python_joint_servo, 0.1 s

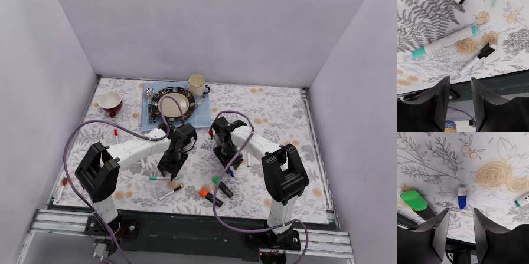R joints 32 109 76 -59 -1 0, 258 -143 38, -2 -1 -100, 53 -85 0, 32. L joints -43 102 77 -68 0 -21, 194 105 76, -4 4 -100, -37 -93 -2, 29. Camera -132 -20 943, 53 2 -85, 7 -100 1
right.servo_j([0.553, 1.897, 1.329, -1.023, -0.013, -0.004])
right.gripper.move(0.032)
left.servo_j([-0.751, 1.788, 1.343, -1.183, 0.001, -0.367])
left.gripper.move(0.029)

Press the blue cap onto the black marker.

right.servo_j([0.552, 1.883, 1.318, -1.014, -0.012, 0.000])
left.servo_j([-0.645, 1.880, 1.469, -1.185, 0.008, -0.652])
left.gripper.move(0.030)
